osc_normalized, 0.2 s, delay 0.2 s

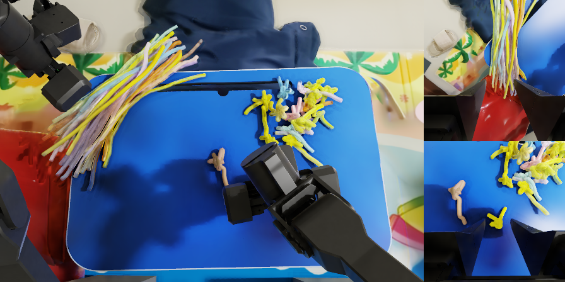R 246 -85 35, 40 7 -92, 20 -98 1, 46. L 408 286 136, 1 -5 -100, -69 -72 2, 50. Camera 130 9 708, 28 2 -96, 1 -100 -2

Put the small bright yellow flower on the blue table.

[-0.016, -0.006, 0.061, 0.000, 0.000, 0.000, -0.01, 0.000, 0.000, 0.000, 0.000, 0.000, 0.000, -0.20]
